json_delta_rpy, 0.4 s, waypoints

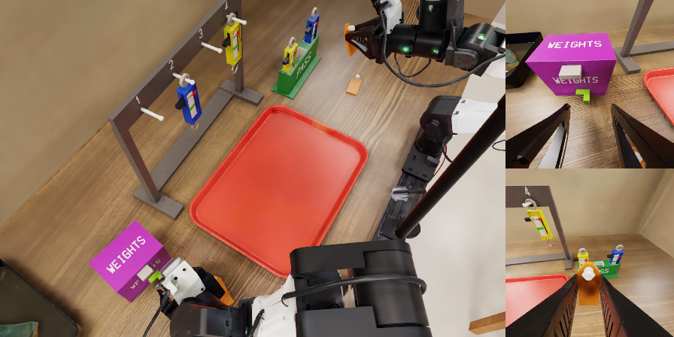R 263 -277 247, 93 -12 -34, -12 -99 1, 29. L 333 342 62, 86 -14 -48, -17 -99 -1, 55. Camera 110 415 794, 26 -44 -86, -86 -51 0

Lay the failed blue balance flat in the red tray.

{"right": {"position": {"x": -0.2, "y": -0.1, "z": 0.2}, "grip": 0.20}, "left": {"position": {"x": 27.0, "y": -122.9, "z": 84.7}, "rotation": {"roll": -2.1, "pitch": -11.5, "yaw": 5.1}, "grip": 0.60}}
